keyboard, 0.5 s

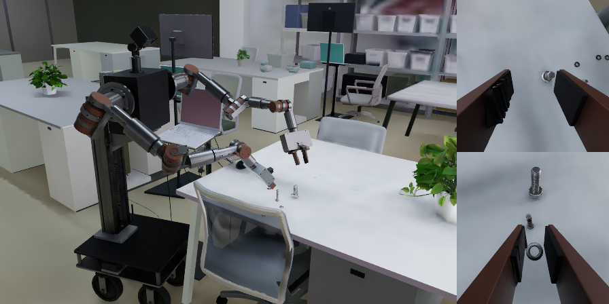R 196 776 1689, 58 76 28, 44 0 -90, 19. L 352 702 1792, 24 87 -44, -88 0 -48, 44. Camera 875, 0 34 94, 100 0 0

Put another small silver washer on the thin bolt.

R> d17 r3 w8 x4 L> x1
